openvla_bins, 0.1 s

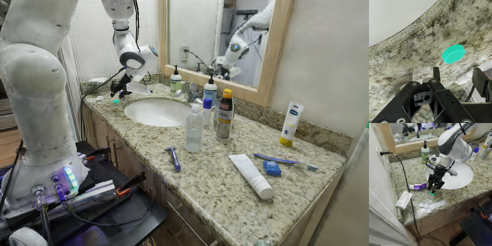R -376 -150 1082, -67 55 49, -61 -5 -79, 48. Camera 382, 3 -90 -44

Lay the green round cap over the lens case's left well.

127 128 128 115 147 119 140
